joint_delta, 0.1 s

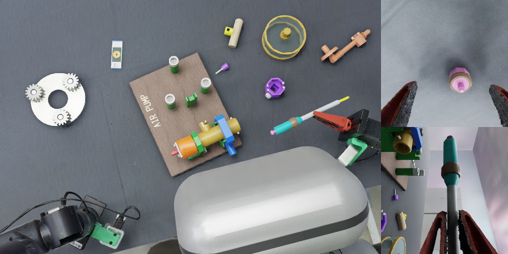R joints -21 98 -49 -34 37 -109, 270 -237 170, 56 83 0, 0 0 100, 9. L joints 2 111 -32 46 82 49, 187 312 27, 2 0 -100, -75 66 -2, 67. Camera 166 75 1037, 17 -5 -98, -26 -96 0

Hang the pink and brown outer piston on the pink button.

R500500500500500500491 L522507488509496499501
